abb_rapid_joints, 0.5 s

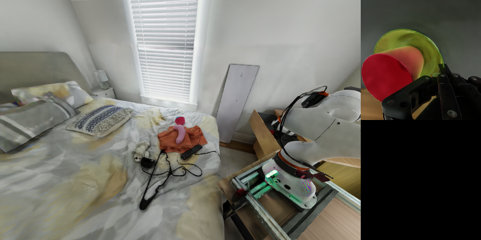R joints -80 74 12 -81 -13 167 -111, 279 -654 -97, 19 -16 -97, -69 68 -25, 3. Camera -56 649 693, 75 -36 -56, -41 -91 3
MoveAbsJ [-79.6,74.4,11.8,-80.8,-13.3,167.2,-111.3], vmax, fine, tool0;
g_MoveTo 2.7;

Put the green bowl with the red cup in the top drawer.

MoveAbsJ [-80.4,78.7,12.9,-76.9,-13.7,168.7,-113.2], vmax, fine, tool0;
g_MoveTo 0.0;
